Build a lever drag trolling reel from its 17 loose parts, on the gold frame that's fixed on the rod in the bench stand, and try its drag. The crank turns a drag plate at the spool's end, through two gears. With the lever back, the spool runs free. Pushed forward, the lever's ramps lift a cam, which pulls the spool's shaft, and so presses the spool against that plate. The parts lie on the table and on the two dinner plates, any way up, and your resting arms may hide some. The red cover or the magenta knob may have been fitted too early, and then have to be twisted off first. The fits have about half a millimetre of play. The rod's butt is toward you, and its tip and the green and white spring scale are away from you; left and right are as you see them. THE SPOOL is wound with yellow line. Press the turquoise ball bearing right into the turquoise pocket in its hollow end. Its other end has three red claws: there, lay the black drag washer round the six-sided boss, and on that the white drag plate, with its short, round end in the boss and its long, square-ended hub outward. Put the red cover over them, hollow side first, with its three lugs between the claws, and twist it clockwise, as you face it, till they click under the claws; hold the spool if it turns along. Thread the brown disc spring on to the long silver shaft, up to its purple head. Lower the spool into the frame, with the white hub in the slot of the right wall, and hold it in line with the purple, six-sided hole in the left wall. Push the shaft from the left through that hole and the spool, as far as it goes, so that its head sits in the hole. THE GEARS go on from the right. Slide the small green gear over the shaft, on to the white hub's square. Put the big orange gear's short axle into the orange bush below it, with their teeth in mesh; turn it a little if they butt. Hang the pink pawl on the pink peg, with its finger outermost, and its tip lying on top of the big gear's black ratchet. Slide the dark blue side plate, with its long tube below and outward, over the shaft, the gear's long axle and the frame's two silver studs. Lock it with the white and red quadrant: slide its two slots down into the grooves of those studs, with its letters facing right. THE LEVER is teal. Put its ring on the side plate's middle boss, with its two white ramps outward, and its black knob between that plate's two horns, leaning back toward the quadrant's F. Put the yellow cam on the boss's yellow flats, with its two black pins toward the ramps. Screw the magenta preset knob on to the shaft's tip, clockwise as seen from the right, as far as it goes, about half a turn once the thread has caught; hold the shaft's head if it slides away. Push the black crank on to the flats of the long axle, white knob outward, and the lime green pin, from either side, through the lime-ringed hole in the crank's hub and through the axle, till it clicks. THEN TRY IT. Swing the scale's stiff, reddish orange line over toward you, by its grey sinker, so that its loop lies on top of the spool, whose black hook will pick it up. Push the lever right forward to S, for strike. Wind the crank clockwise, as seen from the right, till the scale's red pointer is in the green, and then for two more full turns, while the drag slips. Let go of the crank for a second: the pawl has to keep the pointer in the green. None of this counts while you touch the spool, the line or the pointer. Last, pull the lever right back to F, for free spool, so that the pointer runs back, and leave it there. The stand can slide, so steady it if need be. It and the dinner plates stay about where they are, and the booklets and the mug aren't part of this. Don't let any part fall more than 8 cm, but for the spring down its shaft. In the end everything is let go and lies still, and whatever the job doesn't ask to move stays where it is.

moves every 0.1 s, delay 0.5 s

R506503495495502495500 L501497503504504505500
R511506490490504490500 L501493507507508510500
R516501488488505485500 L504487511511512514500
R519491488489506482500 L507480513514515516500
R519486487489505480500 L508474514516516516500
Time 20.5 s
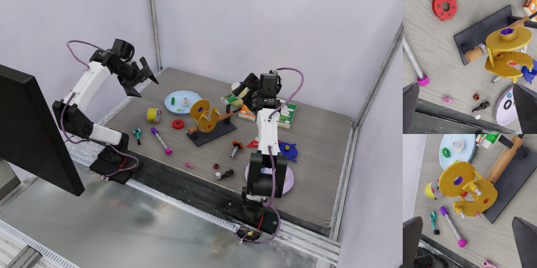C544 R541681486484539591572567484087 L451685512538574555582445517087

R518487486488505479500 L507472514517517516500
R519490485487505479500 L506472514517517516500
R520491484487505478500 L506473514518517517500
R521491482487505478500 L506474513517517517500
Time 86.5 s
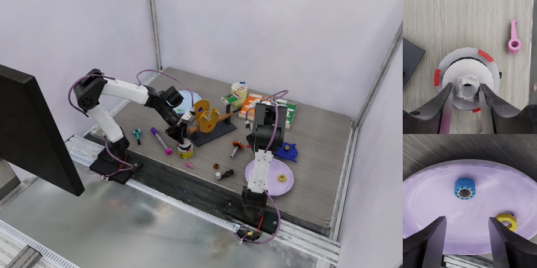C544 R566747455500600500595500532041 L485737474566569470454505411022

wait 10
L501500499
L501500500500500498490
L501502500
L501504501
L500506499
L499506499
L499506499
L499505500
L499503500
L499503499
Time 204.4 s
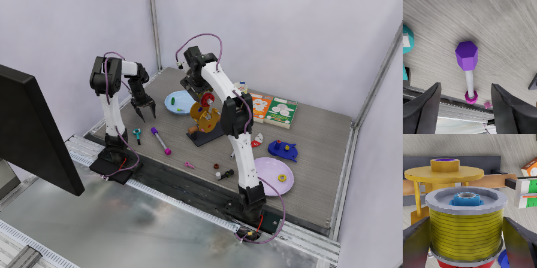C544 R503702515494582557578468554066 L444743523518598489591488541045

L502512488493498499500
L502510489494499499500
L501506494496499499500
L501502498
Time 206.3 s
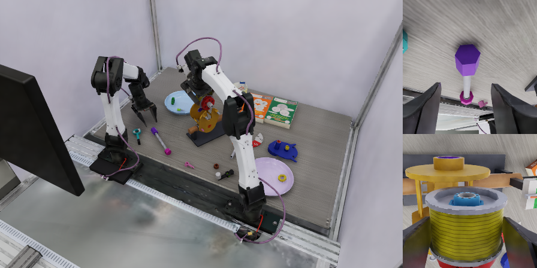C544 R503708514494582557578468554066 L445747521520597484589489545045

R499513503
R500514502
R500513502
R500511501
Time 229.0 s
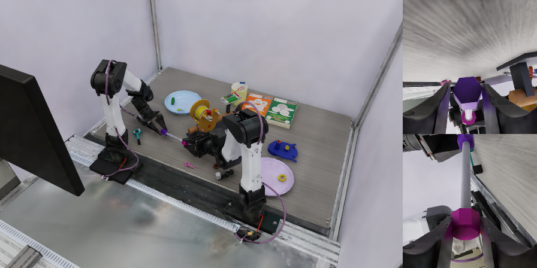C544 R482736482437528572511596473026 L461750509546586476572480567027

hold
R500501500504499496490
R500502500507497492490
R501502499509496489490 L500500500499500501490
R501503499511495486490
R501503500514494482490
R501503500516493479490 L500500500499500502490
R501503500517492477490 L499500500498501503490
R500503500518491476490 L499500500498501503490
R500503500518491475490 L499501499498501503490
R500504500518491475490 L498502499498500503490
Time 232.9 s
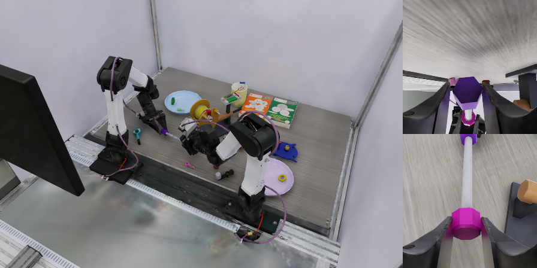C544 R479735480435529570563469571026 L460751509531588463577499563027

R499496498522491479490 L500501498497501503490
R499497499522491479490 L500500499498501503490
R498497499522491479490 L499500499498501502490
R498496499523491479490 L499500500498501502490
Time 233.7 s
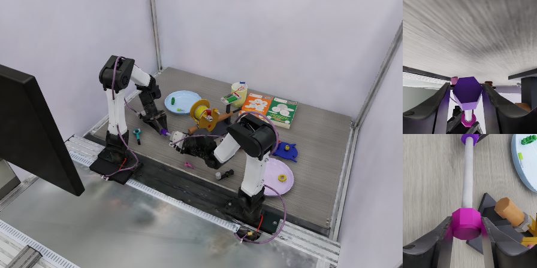C544 R479735479436531570532428562026 L460751508527588460578505562027

R499497498522492479490 L500500499497501502490
R499497499522491479490 L500500499497501502490
R499498499522491479490 L500500499498500502490
R499498498522491479490 L499499499498500502490
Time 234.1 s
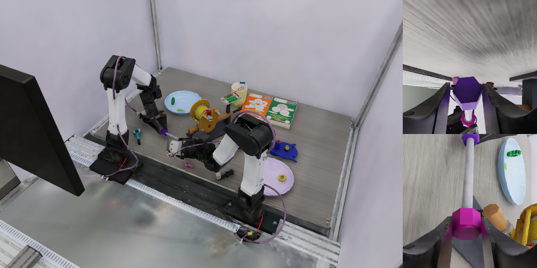C544 R479736479436532570512414550026 L460751508525587458579507561027

R499497498523491479490 L499499499498501502490
R499497497523491479490 L500499499498501502490
R499498498522491479490 L500499499497501502490
R499498497522491479490 L500499498498501502490
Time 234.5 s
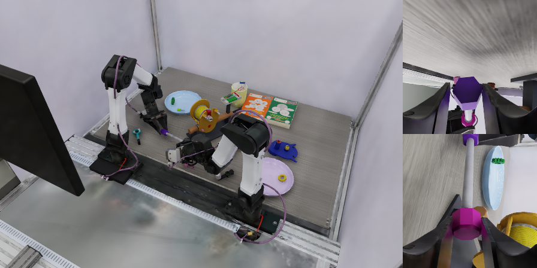C544 R479736478436532570492407535026 L460752508523587456579510560027

R499499498521492479490 L500499499497501502490
R500501497520492479490 L500499498498500502490
R501500497515494484490
R502498495510496490490 L500499498
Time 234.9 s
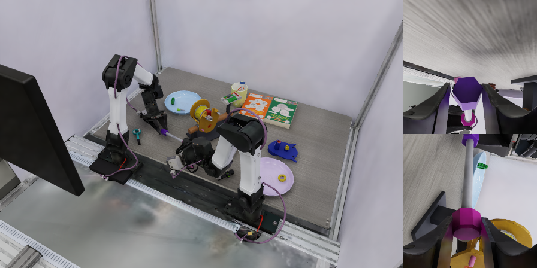C544 R480737478436531570474405519026 L459752508521587455579512560027

R503497495506497494490
R504498495504498496490
R503498495503499497490
R503499496502499498490
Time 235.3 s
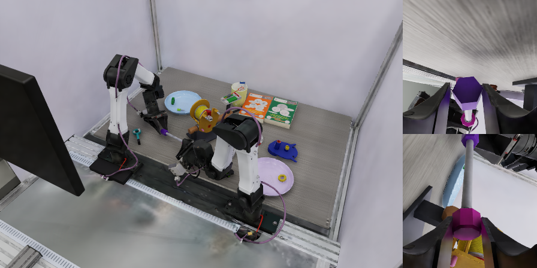C544 R480737478437531571455411499026 L459752508518587453580515559027

R502499497
R502499497
R502499497
R502499497
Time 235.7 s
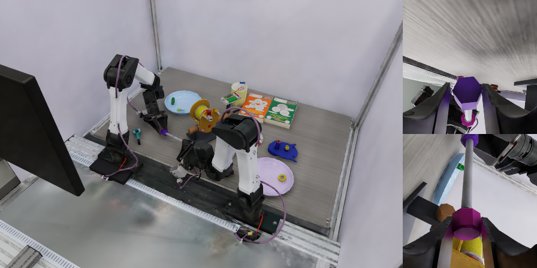C544 R480737478436531571452412495026 L459752507517586452579517559027

R501500498
hold
hold
hold
R511509492495502496490
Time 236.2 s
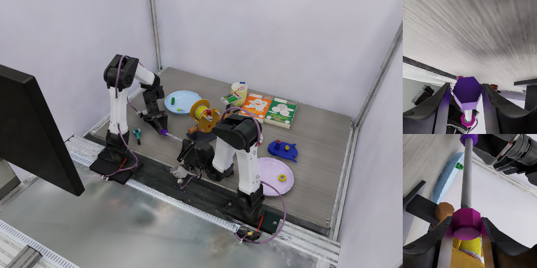C544 R481737477436531571451413494026 L459752507517586452579517559027

R521517484489504493490
R524521481487504491490
R524523485482507491490
R523527491478510490490
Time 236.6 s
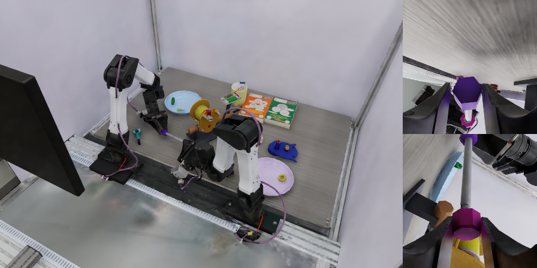C544 R481736477436531571451413493026 L459752507518586452579517559027

R524529495474513489490
R522527498473515489490
R520525501472516489490
R522526501472517489490
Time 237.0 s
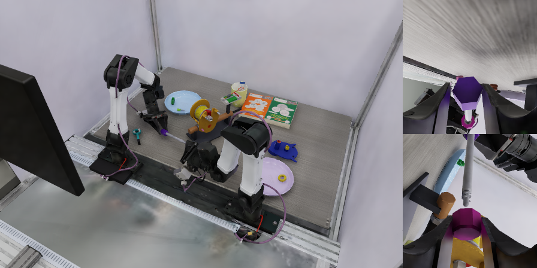C544 R485735473438534570449414497026 L459752507518586452579517559027

R525528499471517488490
R528526498471517488490
R528524498472517489490
R529522498472518489490
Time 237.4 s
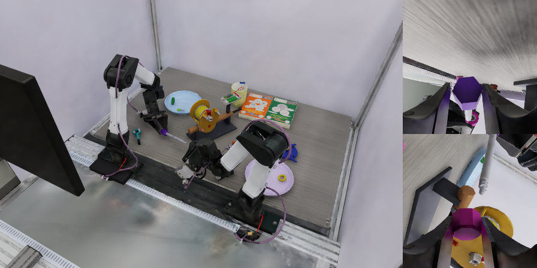C544 R489737472446550568445418516026 L459752507518586452579516559027

R527522496472517489490
R526525495470516488490
R527526493470516488490
R527525491469516488490
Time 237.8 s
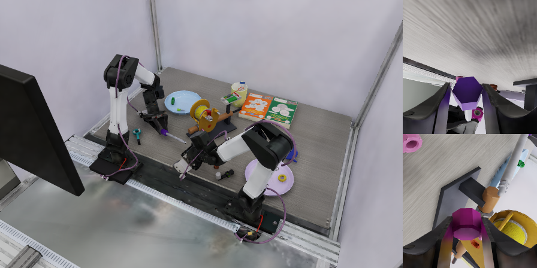C544 R493741473457567561443428539026 L459752508518586453579516559027

R527524489469516489490
R526522488469516489490
R526521487469516489490
R526520486469516489490
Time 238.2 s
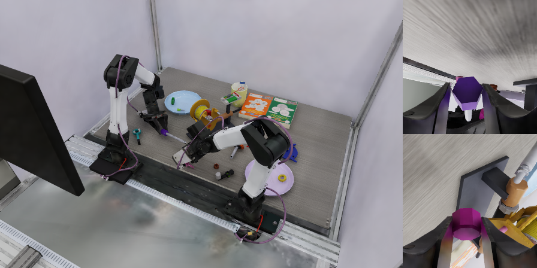C544 R498743475470580552445441559026 L459752508518586453579516559027

R525519486470515490490
R525517487470515490490
R522519490473515491490
R519520492475514492490
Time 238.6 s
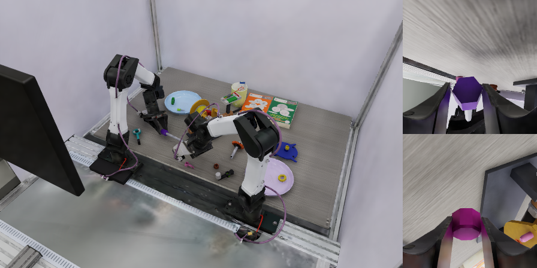C544 R502746476481591537451459577026 L459752508518586453579516559027

R517518489480511493490
R515518486483508494490
R514516484486506495490
R511516485488505495490
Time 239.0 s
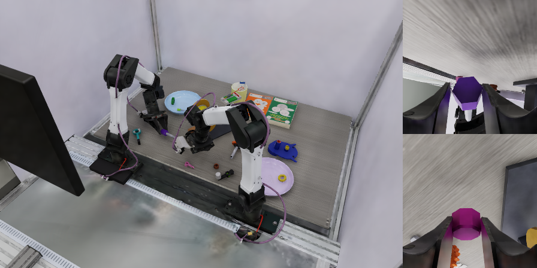C544 R506749477490597520459478588026 L459752508518586453579516559027

R511516486489505496490
R511516487489505496490
R511516488490505496490
R511517488490505496490
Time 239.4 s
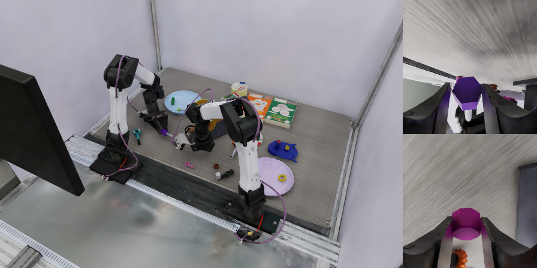C544 R508753477494599511464488592026 L459752508518586453579516559027

R510515489491505496490
R509512489491505497490
R509510489492504497490
R509509490492504497490
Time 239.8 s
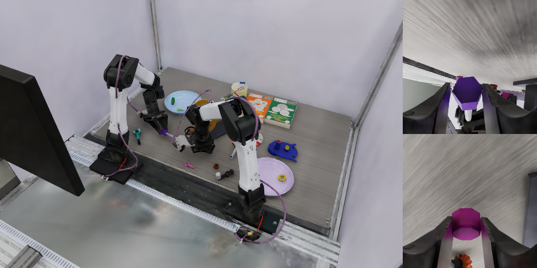C544 R509756476495600508464491593026 L459752508518586453579516559027

R509508490492504497490
R509509489492504497490
R508507490493504497490
R506503491495503498490
